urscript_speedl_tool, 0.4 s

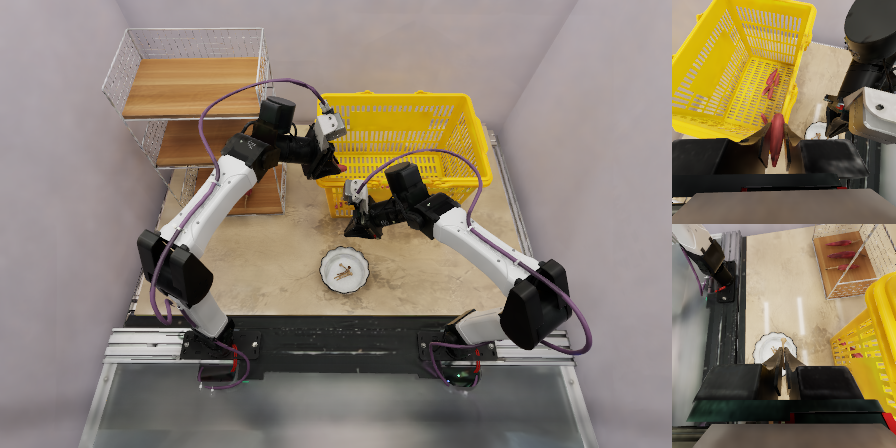R 37 760 398, -87 49 2, 5 6 100, 5. L 7 657 520, 86 45 26, 29 1 -96, 18. Camera 957, 1 88 48, 100 -1 0

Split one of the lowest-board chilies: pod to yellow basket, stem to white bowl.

speedl(in_tool([-0.075, -0.024, 0.039, -0.13, -0.17, 0.09]), a=5) # right
rq_move(242) # right
speedl(in_tool([0.006, -0.071, 0.127, 0.27, -0.19, -0.18]), a=5) # left
rq_move(205) # left
